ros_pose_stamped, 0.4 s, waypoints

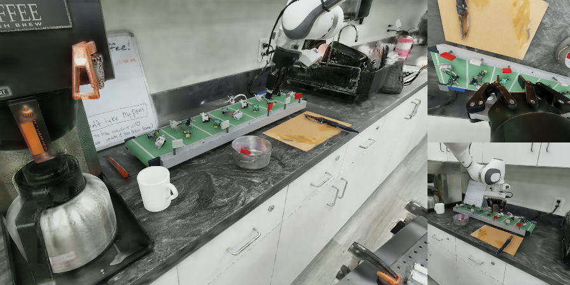R 686 -8 128, 19 9 -98, -43 90 0, 55. Camera 46 625 425, 75 -45 -49, -52 -86 -1
pose: {position: {x: 0.6858, y: -0.0084, z: 0.1285}, orientation: {x: -0.219, y: 0.970, z: 0.022, w: 0.101}}
gripper: {position: 0.0553}

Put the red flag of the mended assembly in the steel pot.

pose: {position: {x: 0.6886, y: -0.0084, z: 0.0942}, orientation: {x: -0.220, y: 0.970, z: 0.021, w: 0.101}}
gripper: {position: 0.0550}
